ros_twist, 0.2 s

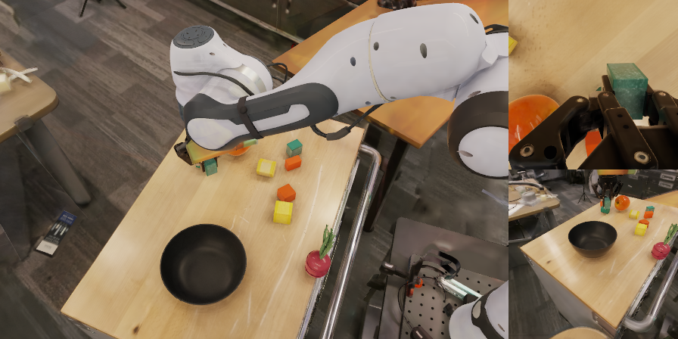R 676 -98 72, 1 0 -100, 68 73 0, 27. Camera 371 396 817, 22 -56 -80, -93 -36 0

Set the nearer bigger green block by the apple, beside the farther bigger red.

twist: {linear: {x: 0.001, y: 0.000, z: 0.003}, angular: {x: 0.00, y: 0.00, z: 0.00}}
gripper: {position: 0.000}
